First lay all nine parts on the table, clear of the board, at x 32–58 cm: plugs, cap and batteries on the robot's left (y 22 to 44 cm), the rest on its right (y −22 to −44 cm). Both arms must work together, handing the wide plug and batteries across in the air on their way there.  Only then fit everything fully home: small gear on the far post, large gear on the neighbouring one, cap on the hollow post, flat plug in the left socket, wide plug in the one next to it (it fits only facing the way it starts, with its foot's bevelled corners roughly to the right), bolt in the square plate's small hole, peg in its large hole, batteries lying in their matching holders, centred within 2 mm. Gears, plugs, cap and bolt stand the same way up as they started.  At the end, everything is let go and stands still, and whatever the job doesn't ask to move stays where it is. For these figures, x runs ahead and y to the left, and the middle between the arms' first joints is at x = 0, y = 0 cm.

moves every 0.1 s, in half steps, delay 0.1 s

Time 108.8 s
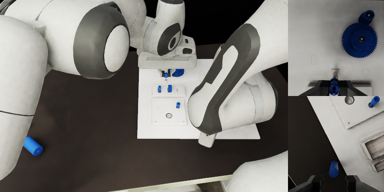C548 R550663364500600500545500589030e561515308 L521669428500600499600500499012e469562337

hold
hold
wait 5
R498512499
R499524497
R498540499 L501504498
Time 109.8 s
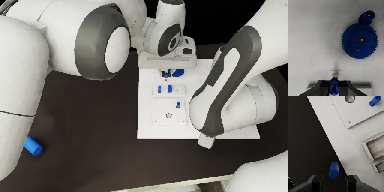C548 R550664364501600500546500589030e561516311 L521669428500600499600500499012e469562337

R499546502 L501506498498500499490
R501536504 L500510500
R499524504 L502510501
R501510503 L500508500
R499506502 L500506500
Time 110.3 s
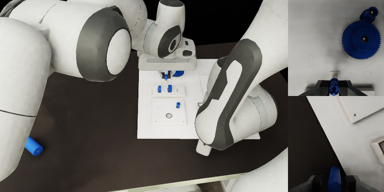C548 R550672364501600500546500589030e561521321 L521672428500600498600500499012e469564338

R499504502500500500491 L500506500
R499502502500500500491 L500508500
R500502500500500500475 L500508500
R500502500500500500483 L500508500
R500502500500500500485 L499504502
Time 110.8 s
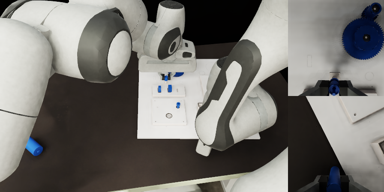C548 R550672364501600500546500589015e560521321 L521673428500600498600500499012e470564338

R500502500500500500485
R500502500500500500485
hold
L500502500
L500504500
L500502500498498499514
L500502500498500499509
L500500500500500500509
hold
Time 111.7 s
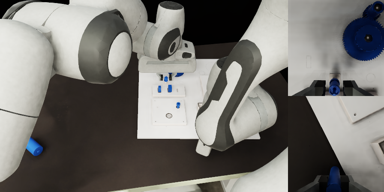C548 R550672364501600500546500589015e560521321 L521674428500600498600500499023e470565338

L501492498
L501484498
L500464500
L499450497
L467438485499490502500
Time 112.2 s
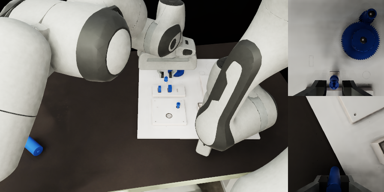C548 R550672364501600500546500589015e560521321 L521668429500600499600500499020e468560336

L438434472498480499500
L400460458500478500500
L387484454501478498500
L384504449500478500500
L386502449501478498500
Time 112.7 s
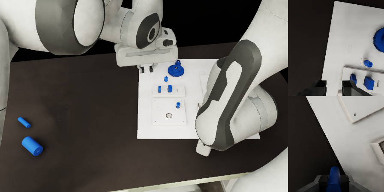C548 R550672364501600500546499589015e560521321 L497659420500600498598500519020e459543329

L387496452502476501509
L388498450502476501509
L388500450502478501507
L387498452501478498500
R500488500e517492486 L385498451501478498500
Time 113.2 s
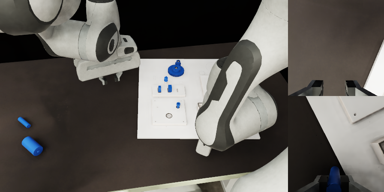C548 R550672364501600500546499589015e561520319 L467659408500600498591500541028e449532322

R500476500e520484471 L385498453500478500500
R496440507 L387500452502478501500
R486414510 L389498452502478501500
R449422536497500495490 L387498452502478501500
R417446562495500494490 L387498454500478500500
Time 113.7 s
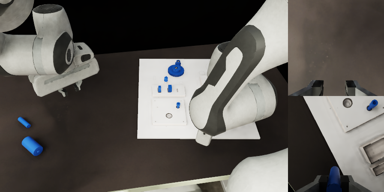C548 R547658367502600501546499589015e561517312 L436659396500600499580501560028e440526315

R398486583495500496490 L387500454501480498500
R408504584495502496490 L389500454501480498500
R430522568495502494490 L400508458502480501500
R438528556497500495490 L412516461502482501500
R464534533 L441534475500486500500
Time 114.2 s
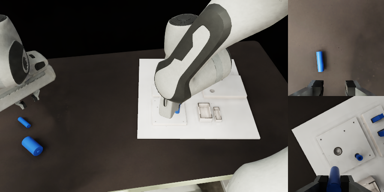C548 R524659386505600497546500589015e558521320 L408660385500600500567500574028e432524313

R484538516499500496490 L459544483500488500500
R499526504 L484538497500494500500
R499514504 L496526501502496501500
L501508503
hold
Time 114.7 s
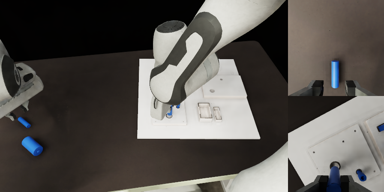C548 R522665388507600496546500589015e557526328 L403667383500600500562501578028e429527317

hold
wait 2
L501512498
L501526496
R501504498 L501544498
R500508500 L502550501
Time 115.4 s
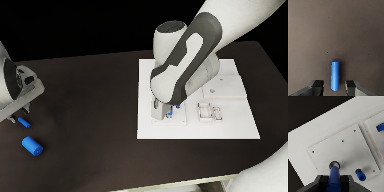C548 R522665388507600496546500589015e557526328 L403672382500600500562501578028e428529320

R499512502 L499538504
R499512502 L499524502
R499512502 L499508502
R499510502 L499504502
R499510504 L499502502501500498491
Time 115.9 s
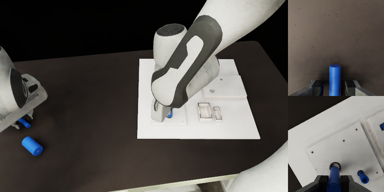C548 R522668388507600497546500589015e557527330 L403678382500600500562500578028e427534324

R497510503 L497502501501500498491
R497508503 L500500500501502498476
R497510503 L500500500500502500485
R499508502 L502500501498500499487
R499508502 L500500500500500500487
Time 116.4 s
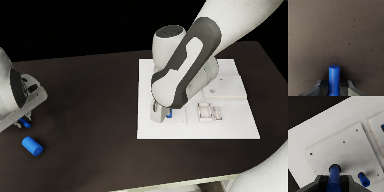C548 R521669388507600497546500589015e556527331 L403678382501600500562500578014e426534324

R501506503 L498500499500500500487
hold
hold
hold
R502504501503500505490 L500488500
R503508499504500508490 L500476500
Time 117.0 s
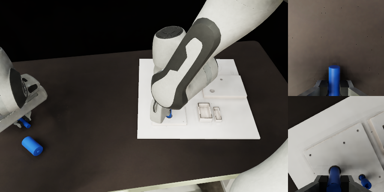C548 R521670388507600497546500589015e557528331 L403678382500600500562500578013e427532322

R503510497505500510490 L504444499497504501490
R503510497505500510490 L509420499497506501490
R503506499503500505514 L546414500497512503490
R503506499501500503509 L580424500498516506490
R500504500498500499509 L615460501498516508490
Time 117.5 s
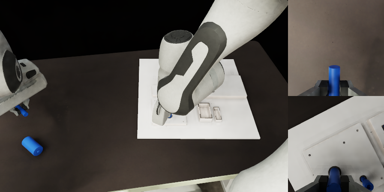C548 R522671388501600500546499589024e558528332 L411660383499600499569502572013e432524313

L623484503498516506490
R498490499 L618502504496518505490
R499484497 L618500506496518505490
R499464497 L622498507498516506490
R499450497 L622498507498516506490
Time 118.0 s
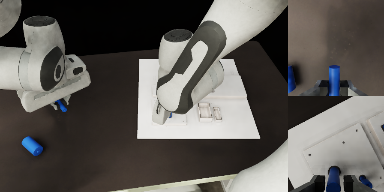C548 R522668388501600500546500589024e558526328 L444658384494600497580506559013e443522309

R513426493 L620502506498518506490
R527412488 L619500508496518505490
R562424476 L621500509498516506490
R585448464 L621500509498516506490
R601482459 L619500508498516506490
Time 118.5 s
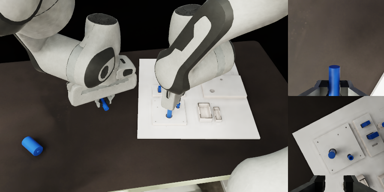C548 R533651385502600500546500589024e559517312 L476658385489599497589511545013e454525310

R602494463 L619500508496516505490
R598500464 L619498508498518508490
R600500462 L621500509498518508490
R602498463 L623500510498516506490
R602498463 L622500511498516506490
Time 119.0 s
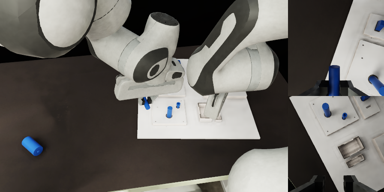C548 R560650375501600499546500589024e560513300 L509658387484599497594516529013e466531314

R601498465 L618500510498516506490
R602500463 L621500509498516506490
R604500464 L623498510498518506490
R602500463 L622498511498518508490
R601498465 L620506511498516508490
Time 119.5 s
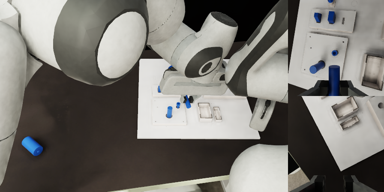C548 R586650366501600500547500589024e563512296 L540658388480598498597520512013e480544318

R601498465 L614512511498516506490
R599498466 L587532511499514504490
R594500469 L563542507499510504490
R573502475 L531544508499508504490
R559502481 L515538505499506502490
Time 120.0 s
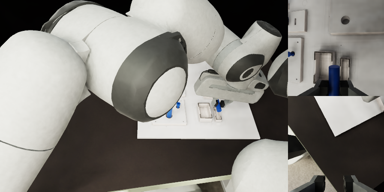C548 R611650358501600500547500589024e569512295 L561668389476597499597524500013e491560321

R535500488 L503520503
R523500493 L501512503
R509502497 L501504503
hold
hold
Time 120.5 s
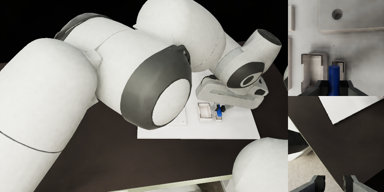C548 R616650356501600500546500589024e571513295 L561671389476597499597524499013e492565322

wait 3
L500504500
L500508500
L502510501
L502510501
L502508501
L500508500
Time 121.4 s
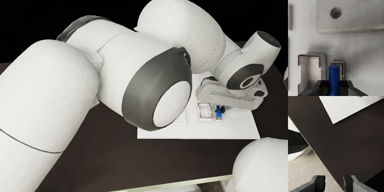C548 R616650356501600500546500589024e571513296 L561673389476597500597524499013e493566322

L500508500
L502508501
L502508501
L502506501
hold
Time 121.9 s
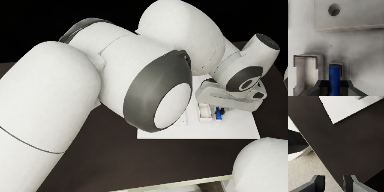C548 R616650356501600500546500589024e571513296 L561675389476597500597524499013e493567322

hold
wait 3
L498500499500500500514
L498500499500500500509
L500500500500500500509
L499498502
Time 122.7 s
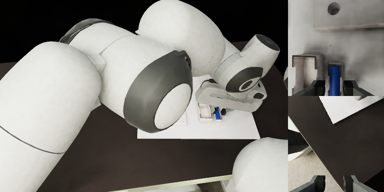C548 R616650356501600500546500589024e571513296 L561675389476597500597524499024e493567322

L499490502
L502482501
L503462499
L503446497
L466434489501490498500
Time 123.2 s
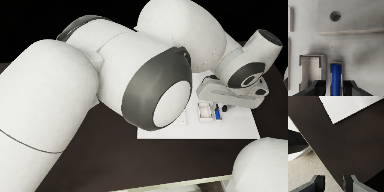C548 R616650356501600500546500589024e571513296 L562668390476597500597524500022e490561321

L428432481501482496500
L384460474500480494500
L373484470502480492500
L370506467502480492526
L374504468502480492526
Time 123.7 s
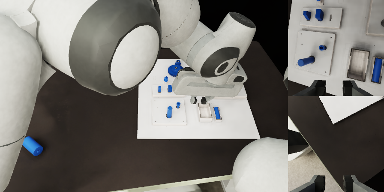C548 R616650356501600500546500589024e571513296 L536659384480598498596520518033e478540316

L376498469502480492515
L375498471502480492500
L376500469502480492500
L375500471502480494500
L375498471504480495500
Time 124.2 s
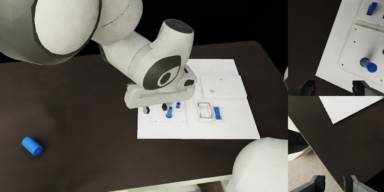C548 R616650356501600500546500589024e571513296 L503658377485599496592515536048e463527309

L376500469504480493500
L375500471504480493500
L374500473502480492500
L376498473502480492500
L377498471502480492500
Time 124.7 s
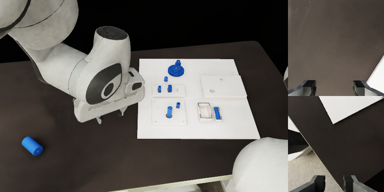C548 R616650356501600500546500589024e571513296 L469658370491600497584509554048e450519302

L375500471502480494500
L374500473504480495500
L376500475504482495500
L376498473504482493500
L384502476502482492500
